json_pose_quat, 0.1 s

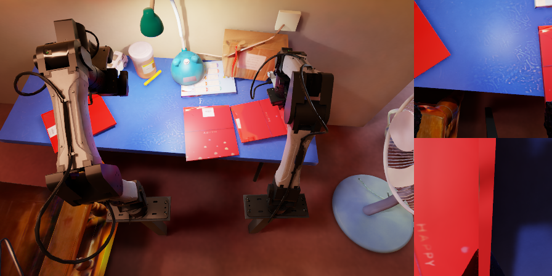R 381 -298 51, -3 -15 -99, 15 -98 15, 4. L 274 271 309, 43 -2 -90, -1 -100 2, 94. Camera -197 2 884, 47 -1 -88, -2 -100 0
{"right": {"position": [0.381, -0.298, 0.051], "rotation": [0.075, 0.994, 0.072, -0.020], "gripper": 0.004}, "left": {"position": [0.274, 0.271, 0.309], "rotation": [0.011, 0.975, -0.003, 0.222], "gripper": 0.094}}

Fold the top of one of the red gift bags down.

{"right": {"position": [0.390, -0.292, 0.058], "rotation": [0.244, 0.969, 0.041, 0.028], "gripper": 0.000}, "left": {"position": [0.273, 0.271, 0.309]}}
